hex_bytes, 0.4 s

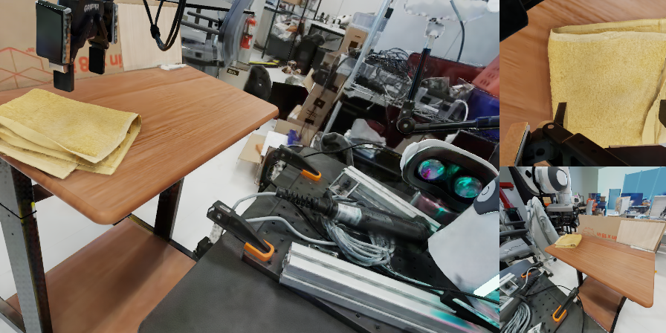R -195 189 422, -1 100 -2, -2 -2 -100, 89. Camera 272, 15 52 84, 96 -28 0

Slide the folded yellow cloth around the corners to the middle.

7CA7F692D800800800000
